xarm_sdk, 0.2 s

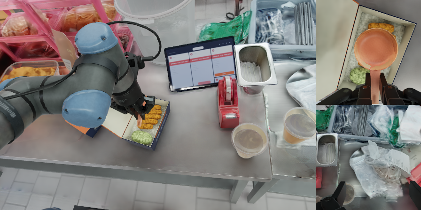R 367 -376 421, 49 -2 -87, -1 -100 2, 87. L 342 182 117, -1 0 -100, 5 -100 0, 13. Camera 44 -42 689, 49 25 -84, 13 -97 -21
right.set_servo_cartesian([367.3, -376.0, 421.0, 178.7, -29.2, 0.3])
right.set_gripper_position(848)
left.set_servo_cartesian([342.3, 182.0, 116.6, 180.0, 0.4, 2.9])
left.set_gripper_position(130)

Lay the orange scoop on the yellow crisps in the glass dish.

left.set_servo_cartesian([342.7, 182.0, 181.0, 180.0, 0.2, 2.9])
left.set_gripper_position(0)
